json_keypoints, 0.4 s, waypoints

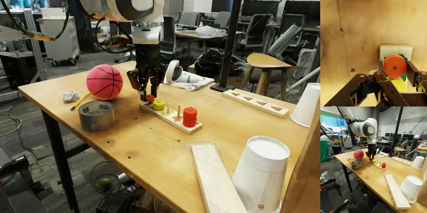R 564 54 44, 1 0 -100, 100 -4 1, 35. Camera 148 -384 305, 65 61 -44, 69 -72 2
{"arm": {"points": [563.1, 54.6, 163.6, 536.6, 55.5, 43.4, 591.2, 53.3, 43.8]}}

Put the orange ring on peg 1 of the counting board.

{"arm": {"points": [569.8, 54.2, 158.8, 559.9, 54.5, 38.8, 579.9, 53.7, 38.8]}}
